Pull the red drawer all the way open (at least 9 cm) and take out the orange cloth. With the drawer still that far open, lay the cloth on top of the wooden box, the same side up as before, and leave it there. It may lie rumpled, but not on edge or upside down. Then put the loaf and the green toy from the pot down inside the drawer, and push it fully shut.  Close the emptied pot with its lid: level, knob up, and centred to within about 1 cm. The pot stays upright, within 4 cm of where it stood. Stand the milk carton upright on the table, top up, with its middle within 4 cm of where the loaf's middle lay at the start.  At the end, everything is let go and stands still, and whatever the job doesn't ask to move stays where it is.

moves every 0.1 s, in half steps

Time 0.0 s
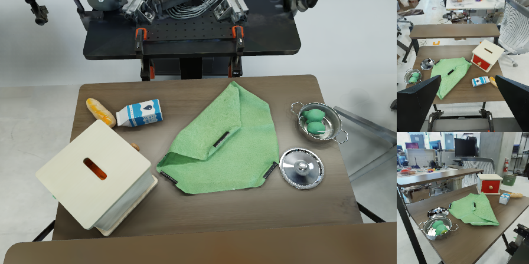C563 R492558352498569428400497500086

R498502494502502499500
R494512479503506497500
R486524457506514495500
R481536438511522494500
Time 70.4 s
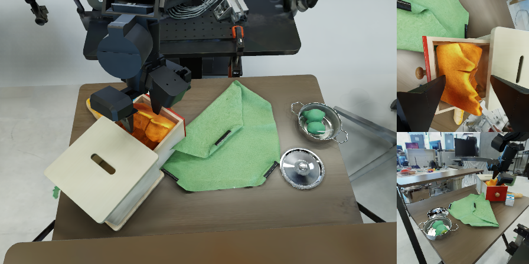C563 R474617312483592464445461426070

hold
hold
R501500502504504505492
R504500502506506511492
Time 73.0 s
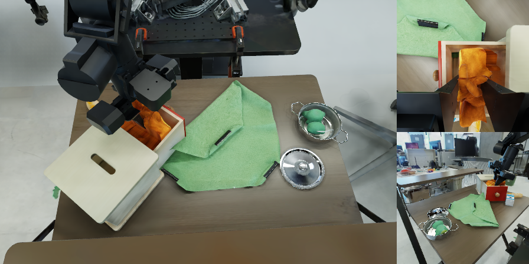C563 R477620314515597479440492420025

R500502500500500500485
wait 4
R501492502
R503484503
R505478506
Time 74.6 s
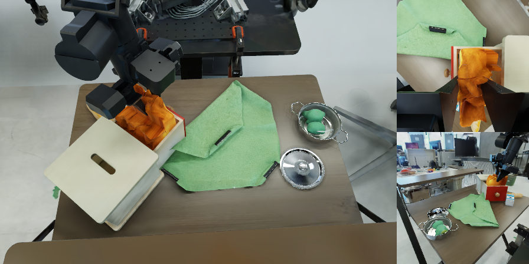C563 R479612317515597479441492420025

R500494500
hold
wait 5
R498488501
R500474500
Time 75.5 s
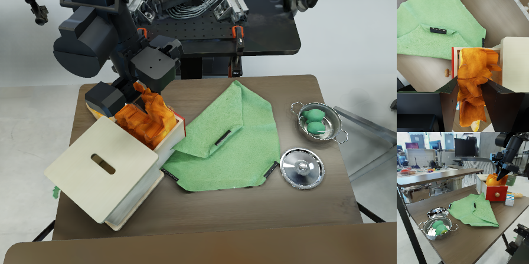C563 R479611317515597479441492420025

R500468500
R501470502
R501474502
R498474501
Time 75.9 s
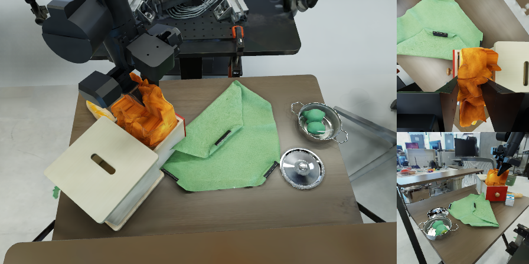C563 R479604317515596479440492420025

R500472500497500503490
R500470500
R498472501495500504490
R498470501494500502490
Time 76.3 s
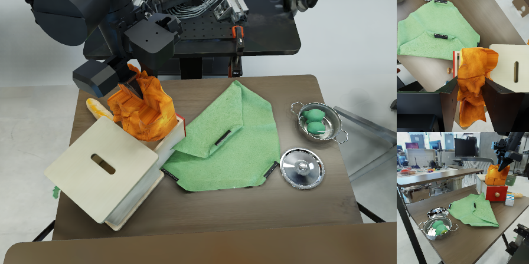C563 R479598317514596476441489420025

R501470502494500502490
R500476500
R496476498496502501490
R492476499496506501490
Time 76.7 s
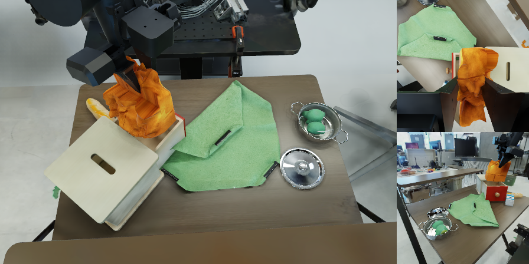C563 R479594317513596473441486421025

R494482499496506501490
R484486500497512500490
R476492499497518497490
R480494498496514498490
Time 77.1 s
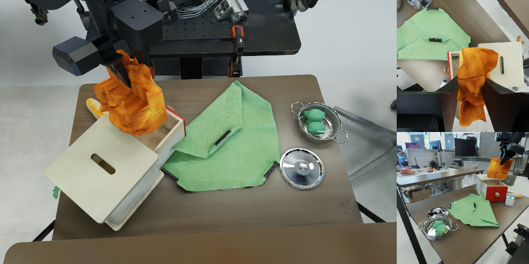C563 R476590317510595470433484428025

R480498498497516500490
R476498496497520497490
R476500499499518496490
R473500499497520497490
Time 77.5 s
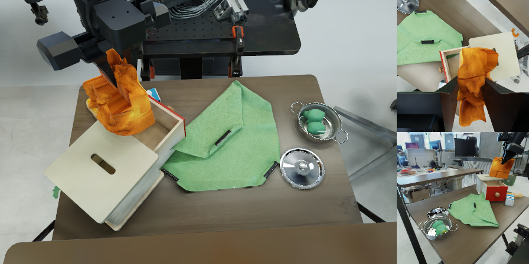C563 R471590316508594467424484437025

R472500497497522497490
R476498496497520497490
R473498499497520497490
R473500499497522497490
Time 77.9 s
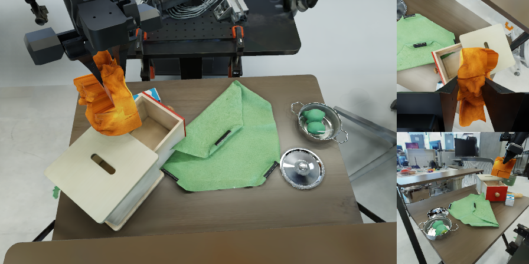C563 R466590316505593464416484448025

R475498497497520497490
R475498497497520497490
R473498499497522497490
R473500499497518497490
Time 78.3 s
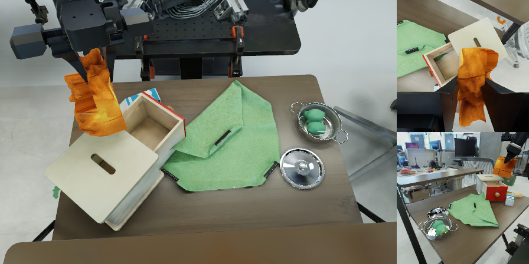C563 R461590315502593463410485459025

R476500499497518497490
R477500498497520497490
R476500496497520497490
R475500495497522497490
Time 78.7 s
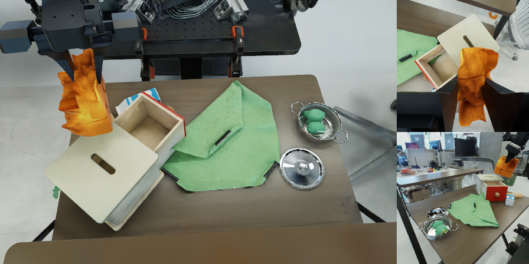C563 R456590315498592461404487474025

R475500495496522498490
R474500493496524498490
R475502492495524497490
R475498492495524497490
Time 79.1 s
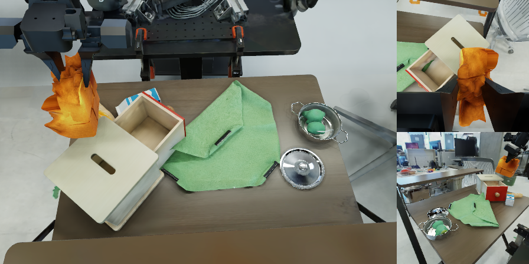C563 R451590313493591459401487490025

R475502492496524498490
R476500489494524499490
R476500489493524498490
R478502489493524498490
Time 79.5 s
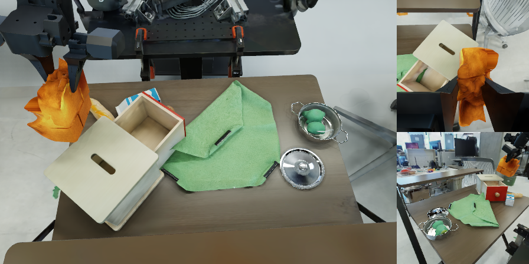C563 R447590312487589457401488505025

R481504492496520498490
R484502493496518498490
R482502491496516498490
R484500493496516498490
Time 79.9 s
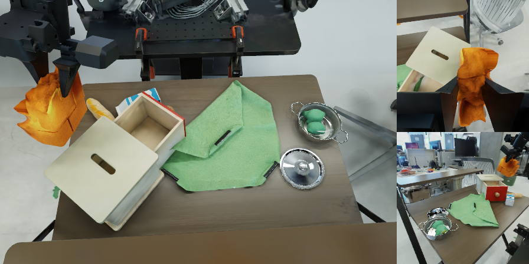C563 R443590310482588456402490520025

R487502493497514500490
R488502494497512500490
R488502494497512500490
R489500496497512500490
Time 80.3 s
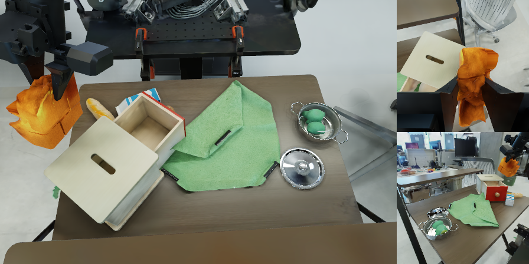C563 R441590309478587456405490529025

R491502495499510498490
R491502495499510498490
R491500495497510500490
R496500498
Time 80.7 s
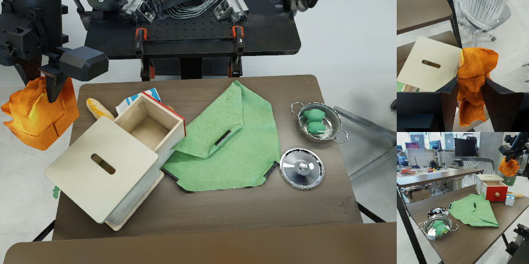C563 R439590308476587457407491535024

R493502498500506500490
R492502496500506500490
R492498496497508500490
R492500496497510500490
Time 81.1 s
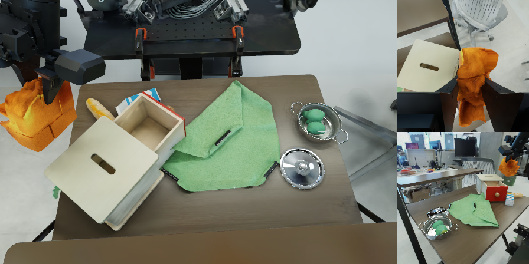C563 R438591307474586457409492540024

R492504496499510498490
R491500495497510500490
R492500496497508500490
R496500498
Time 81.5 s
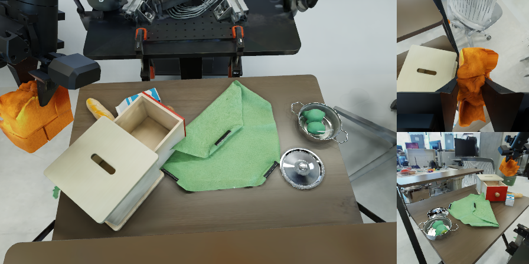C563 R436591307471586457411493545024

hold
hold
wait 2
R502512499503504497490
R503522497505508496490
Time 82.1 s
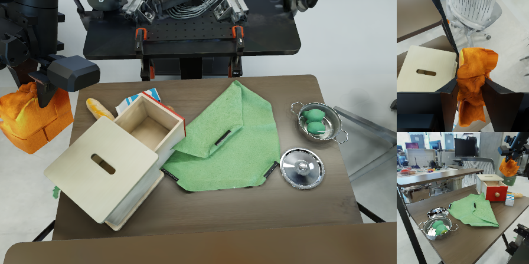C563 R436592307471586459412493547024

R504526499505510496490
R504528499506510498490
R509522495503508497490
R514518491502506499490
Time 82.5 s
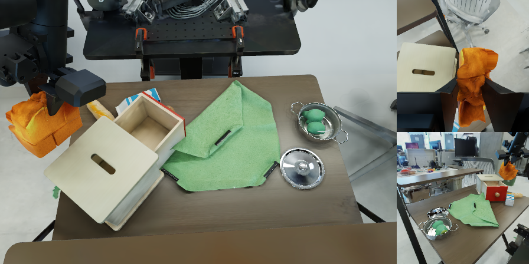C563 R438597306470588463415493552024

R515512490
R520506489
R523500487497500503490
R523498487495498504490
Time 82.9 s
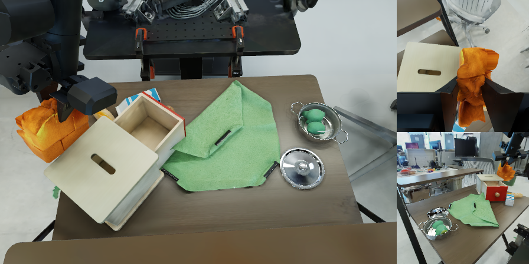C563 R442598304469588463415492553024

R514500491
R512494493497498500490
R514492491496498501490
R517492489495496504490
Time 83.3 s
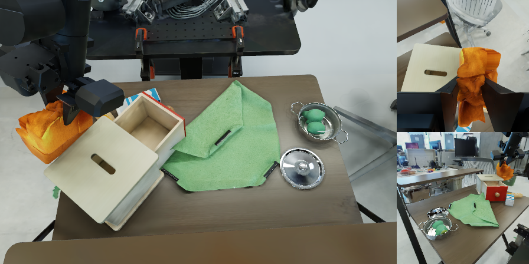C563 R445597302469586460415493551024

R517496492
R512494493
R512494493498498501490
R512494493
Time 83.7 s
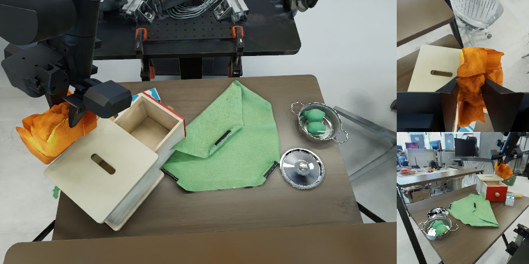C563 R447596300468585459414492550024

R512498496498496501490
R507498497
R506500498
R506498495
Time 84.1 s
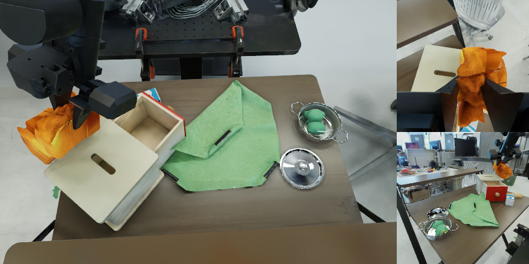C563 R449596300468585458413492549024

R508496494498498501490
R509500495
R509500495
R506498495500498500490
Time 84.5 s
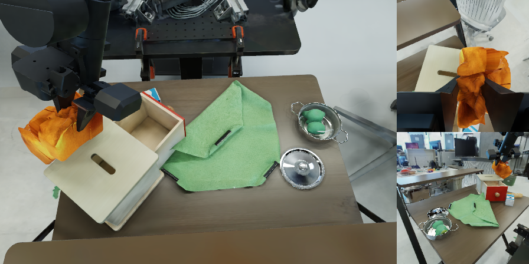C563 R451595298468584457413492548024

R506498495
R505500496498498501490
R507498497
R509500495501496502490
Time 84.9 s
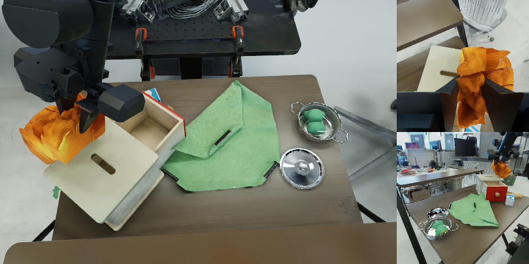C563 R452595297469584456412492547024

R508496494
R507498497
R506500498
hold
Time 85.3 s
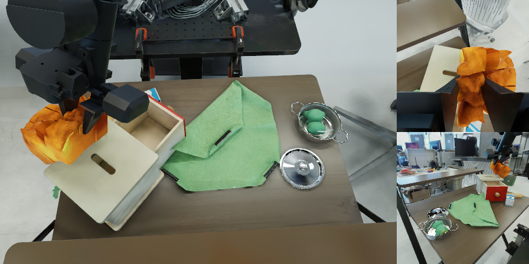C563 R453595297469584456411491545024

hold
hold
hold
R508502494498496504490
R517504486497494505490
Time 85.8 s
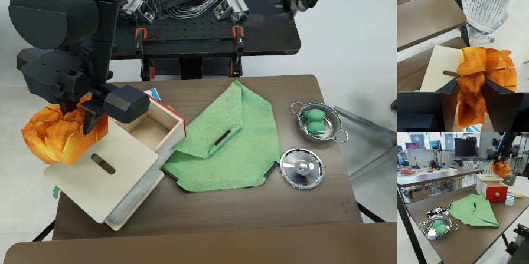C563 R454595296468583455411490545024

R519508485498494507490
R517506486498496504490
R514506489498498504490
R512504490498498504490
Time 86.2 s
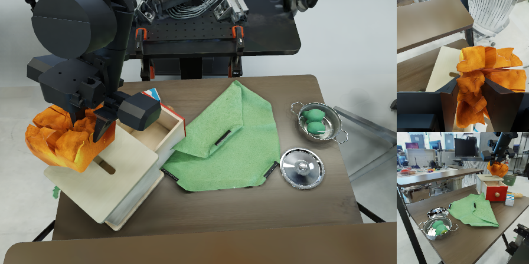C563 R458596293467582453410488543024

R508502494
R511502494500498503490
R511502494
R509502492500498503490
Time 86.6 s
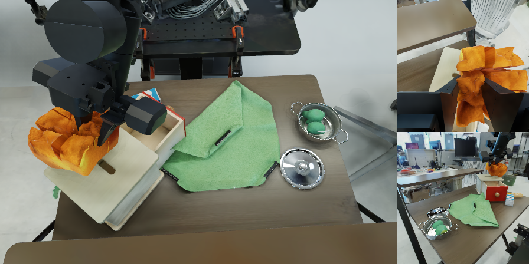C563 R459596292466581452410487542024

R509502492
R508502494498498501490
R508502494
R507502497
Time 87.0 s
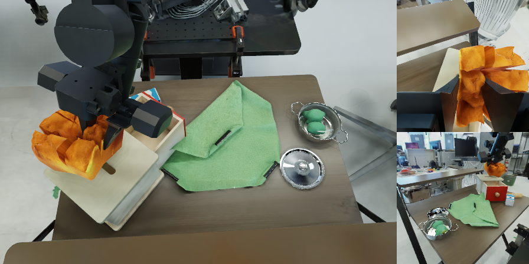C563 R461596291466580451410486541024

R507502497500498503490
R506502495
R506504495
R506500495498500501490
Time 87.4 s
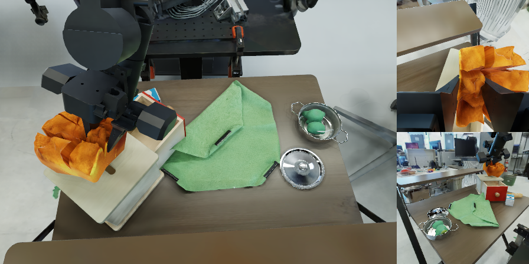C563 R463597290465579450409485540024

R509502495
R506504495500498503490
R508502494
R506502495
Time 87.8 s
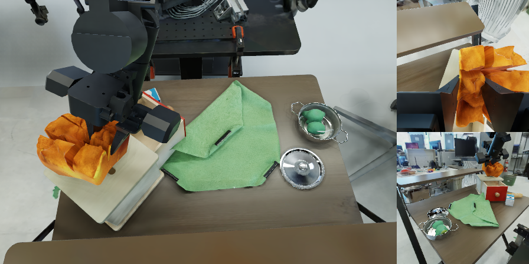C563 R464597289465579449409485539024

R505500496
hold
hold
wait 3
R497504500
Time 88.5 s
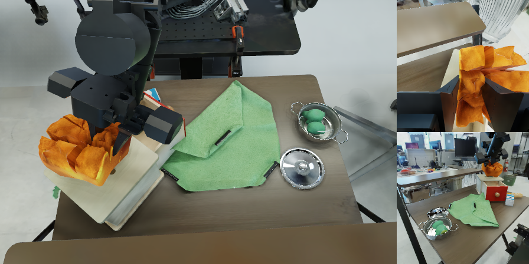C563 R465597288465579449409484539024

R500506497497500500490
R499508496
R497510497
R499508498500498497490
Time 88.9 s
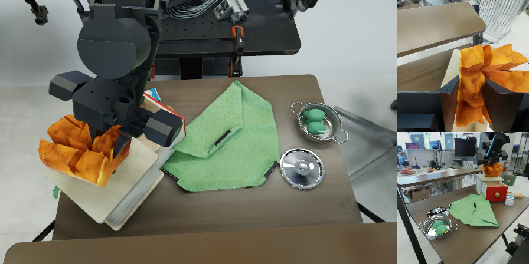C563 R465599288465578449409485539024

R500512500
R499506498
hold
hold
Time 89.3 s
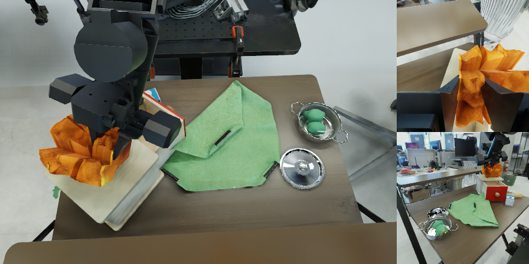C563 R464600288466579448409486539024

hold
hold
R498500501500502500514
R502500499500500500513
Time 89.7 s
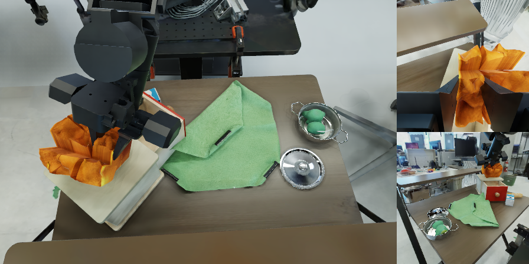C563 R464600288466579449409486539026

R500500500500500500511
hold
hold
hold
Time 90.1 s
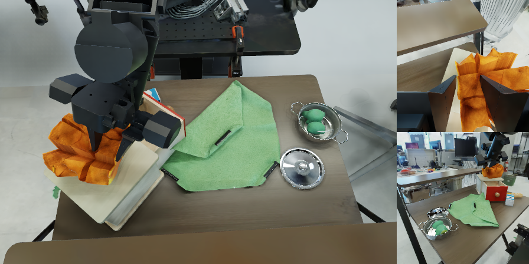C563 R464600288466579449409486539037

hold
R504488505
R506478511
R507472512
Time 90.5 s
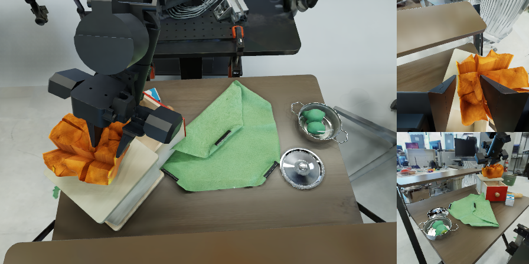C563 R465597289466579448409486539037

R507474512
R506480511
R505482509
R503482507497500500500
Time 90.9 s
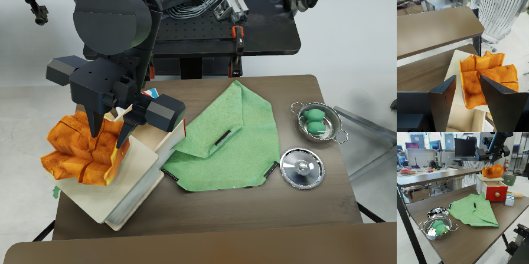C563 R466593290466579448409486539037

R505482506
R505478509496500501504
R505472509
R505474509496500501500
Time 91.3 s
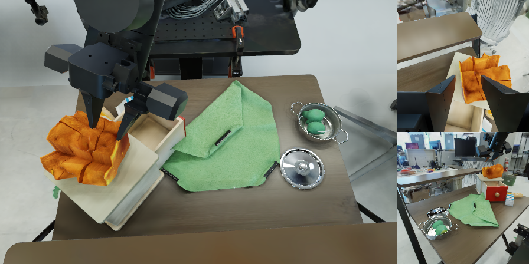C563 R467588292466577446409486539040

R503472507493500501500
R503482507
R503492503
hold
